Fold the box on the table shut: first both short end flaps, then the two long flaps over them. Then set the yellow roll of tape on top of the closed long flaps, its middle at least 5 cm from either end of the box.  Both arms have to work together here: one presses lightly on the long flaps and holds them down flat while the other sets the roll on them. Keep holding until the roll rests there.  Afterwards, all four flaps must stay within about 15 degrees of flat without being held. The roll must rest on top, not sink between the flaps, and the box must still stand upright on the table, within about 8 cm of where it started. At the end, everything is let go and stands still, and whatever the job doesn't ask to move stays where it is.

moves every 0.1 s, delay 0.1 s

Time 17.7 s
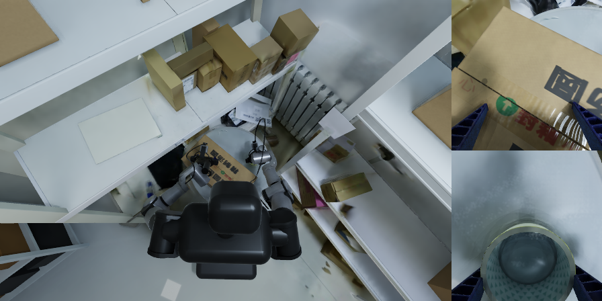C571 R553864359495595530599500516086e564760286 L470824353509578562599502484104e417767268

R495450497501498500490e534503483 L497504497
R492444494e532499488 L497505497
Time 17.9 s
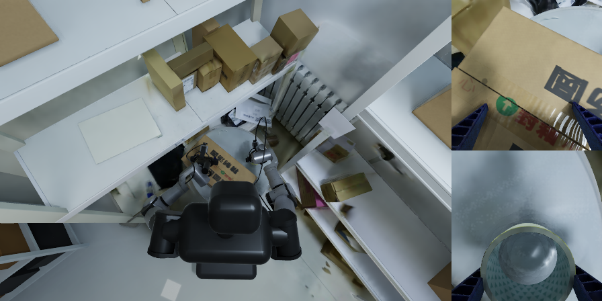C571 R552853357495596529599501516086e571761281 L470824353509578562599502484104e417767267

R488441491501495500490 L498505497
R484442486501494500490 L498504497
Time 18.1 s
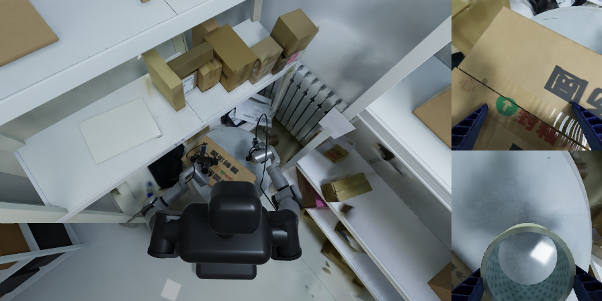C571 R551844356495596529598500518086e575761280 L470824353509578562599502484104e417767267

R482445482502492500490 L497504497
R479447478501491501490 L497504497
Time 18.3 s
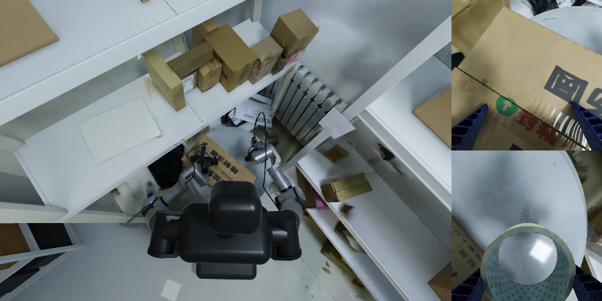C571 R546829351493595529597500524086e580761278 L470824353509578562599502484104e417767267

R483461481501493501490 L497504497
R488472488501494500490 L498504497
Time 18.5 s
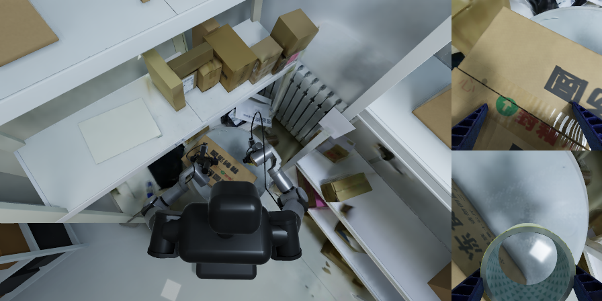C571 R542821347491595529596500529086e582760277 L470824353509578562599502484104e417767267

R495487493 L498505497
R499495500 L497505497
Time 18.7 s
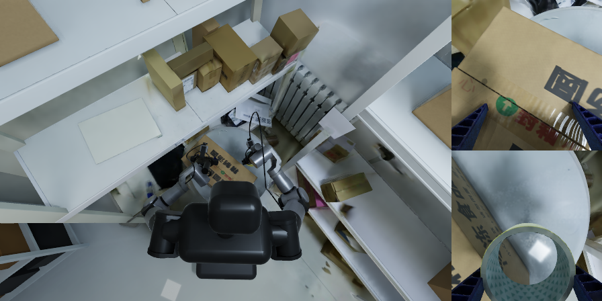C571 R541818346490595529595500531086e582760277 L470824353509578562599502484104e417767267

L497505497
L497504497
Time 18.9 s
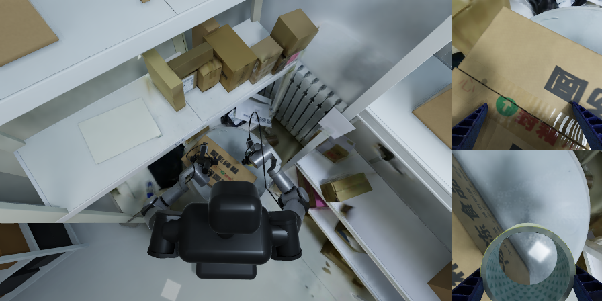C571 R541818346490595529595500532086e582760277 L470824353509578562599502484104e417767267

L497504497
L497504497
L497504497
L498504497
R486497482501495500490 L498504497
R471494465501490501490 L497504497
R462496455500487501490 L497504497
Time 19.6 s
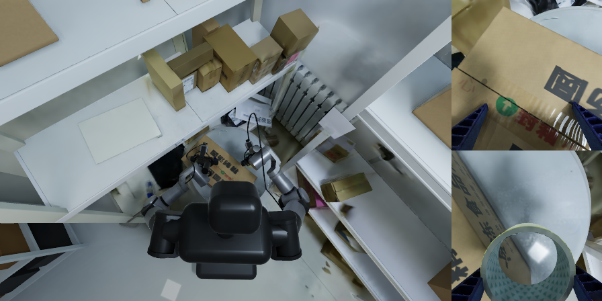C571 R536816339488595529592500538086e582761275 L470824353509578562599502484104e417767267

R463497456501488501490 L497504497
R463501456501488501490e502503493 L497504497
